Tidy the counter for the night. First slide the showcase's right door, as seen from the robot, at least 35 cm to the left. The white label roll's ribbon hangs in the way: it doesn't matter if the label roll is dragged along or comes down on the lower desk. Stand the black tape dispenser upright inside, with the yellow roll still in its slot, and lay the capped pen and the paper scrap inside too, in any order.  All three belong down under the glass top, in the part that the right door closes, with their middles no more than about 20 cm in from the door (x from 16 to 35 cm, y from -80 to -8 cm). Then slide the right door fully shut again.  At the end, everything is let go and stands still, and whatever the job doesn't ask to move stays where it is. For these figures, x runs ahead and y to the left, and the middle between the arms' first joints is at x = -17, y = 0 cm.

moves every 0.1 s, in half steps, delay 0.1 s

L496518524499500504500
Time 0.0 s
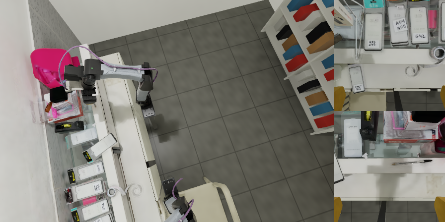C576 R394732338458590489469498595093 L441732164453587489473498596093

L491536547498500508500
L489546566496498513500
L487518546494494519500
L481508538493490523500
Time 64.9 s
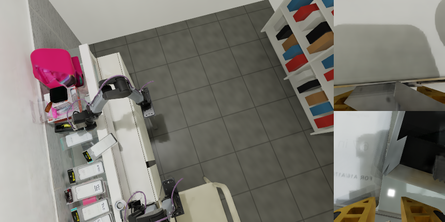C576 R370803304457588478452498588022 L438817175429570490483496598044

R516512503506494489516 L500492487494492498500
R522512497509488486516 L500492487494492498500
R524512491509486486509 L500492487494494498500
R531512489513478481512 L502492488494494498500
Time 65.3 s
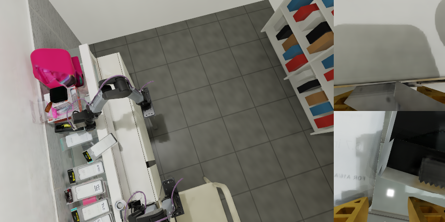C576 R369803305457588480453497588037 L438817175429570490483496598044

R537512489515472480512 L502492488494494498500
R544512487516468476506 L500492487494492498500
R550512489515468473500 L500492487494492498500
R556514491516466471500 L502492488494492498500
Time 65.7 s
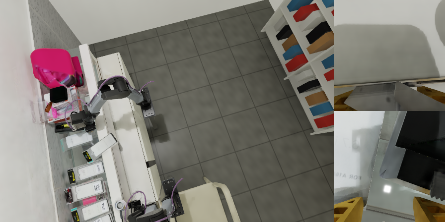C576 R369802304461590482447494585048 L438817175429570490483496598044

R553514492513472473500 L500492487494492498500
R551514493510476476500 L500492487494494498500
R547514492507482479500 L502492488494492498500
R544514493504484480500 L500492487494492498500
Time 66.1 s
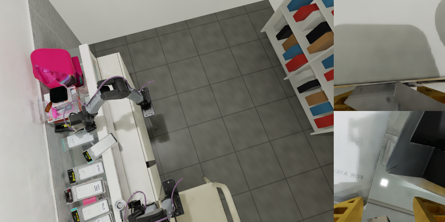C576 R371802304465592484442492581048 L438817175429570490483496598044

R542514493504484480500 L500492487494494498500
R542514493504486480500 L500492487494492498500
R542514493504486480500 L502492488494492498500
R540514492504486482500 L500492487494492498500
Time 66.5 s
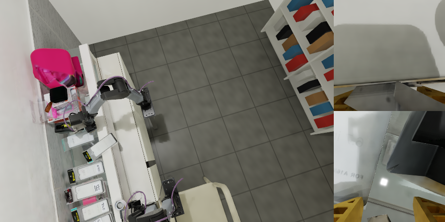C576 R371802304466592484442492581048 L438817175429570490483496598044

R540514492504486482500 L500492487494494498500
R542512488504486482500 L500492487494494498500
R543510485504486482500 L500492487494494498500
R543508485504486482500 L502492488494492498500
R542508486504486482500 L500492487494492498500
R540504488504488482500 L500492487494492498500
R537502489503488484500 L500492487494492498500
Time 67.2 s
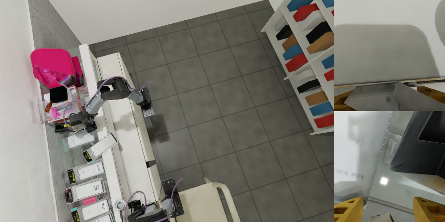C576 R371802304467593484441493580048 L438817175429570490483496598044

R537496489503488484500 L502492488494492498500
R535490490501488485500 L500492487494492498500
R533480490501488485500 L500492487494494498500
R531470489500488487500 L500492487494492498500
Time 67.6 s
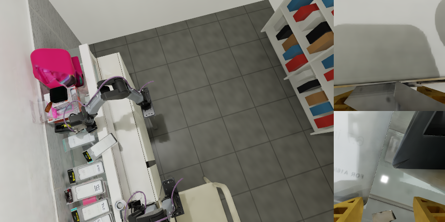C576 R373803304469594485440493580048 L438817175429570490483496598044

R527470488499488489500 L502492488494492498500
R521470486498488493500 L500492487494492498500
R516470484497488497500 L500492487494492498500
R512470483496488499500 L500492487494492498500
